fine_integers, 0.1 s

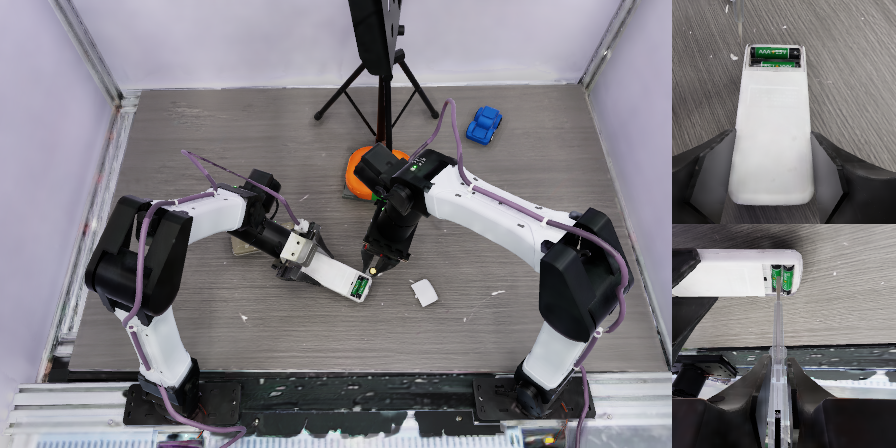R 207 -32 125, 2 23 -97, -37 -90 -22, 13. L 236 59 57, -31 -84 -44, -88 44 -21, 54. Camera -177 12 958, 49 2 -87, -1 -100 -3
20748,-3152,12471,-28567,5486,397,1257,23647,5896,5655,10133,-19011,8844,5440

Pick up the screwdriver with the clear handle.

20200,-2622,12306,-28508,5699,128,0,23877,5818,5651,10145,-18994,8996,3534
